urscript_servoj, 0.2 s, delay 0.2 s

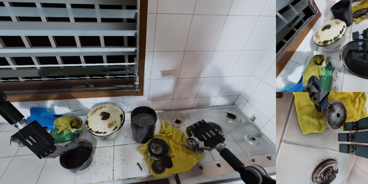R joints 99 -31 -132 -79 77 -29 -35, 503 -363 63, 5 -12 -99, -97 24 -8, 59, tips -110 -55 138, -130 -137 135, -94 -143 137, -70 -163 130. L joints -90 -36 -128 100 -93 -136 -33, 457 443 220, 92 0 -39, -12 -95 -28, 114, tips -111 41 144, -162 176 129, -136 196 130, -109 216 121. Torso joints 137. Base. Camera 39 2 823, 79 0 -61, 1 -100 1
servoj([1.7229, -0.5401, -2.3058, -1.3744, 1.3447, -0.5054, -0.6139]) # right
rq_move(122) # right
set_thumb([-0.110, -0.055, 0.138]) # right
set_index([-0.130, -0.137, 0.135]) # right
set_middle([-0.094, -0.143, 0.137]) # right
set_ring([-0.070, -0.163, 0.130]) # right
servoj([-1.5635, -0.6326, -2.2405, 1.7455, -1.6312, -2.3656, -0.5830]) # left
rq_move(0) # left
set_thumb([-0.111, 0.041, 0.144]) # left
set_index([-0.162, 0.176, 0.129]) # left
set_middle([-0.136, 0.196, 0.130]) # left
set_ring([-0.109, 0.216, 0.121]) # left
set_torso([0.137])
set_base([0.000, 0.000, 0.0000])

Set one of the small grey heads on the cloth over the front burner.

servoj([1.7361, -0.5421, -2.3416, -1.3421, 1.3206, -0.5329, -0.5606]) # right
rq_move(125) # right
set_ring([-0.071, -0.163, 0.130]) # right
set_thumb([-0.112, 0.041, 0.144]) # left
set_index([-0.162, 0.175, 0.129]) # left
set_middle([-0.135, 0.196, 0.130]) # left
set_ring([-0.110, 0.216, 0.121]) # left
set_base([0.000, 0.000, 0.0001])
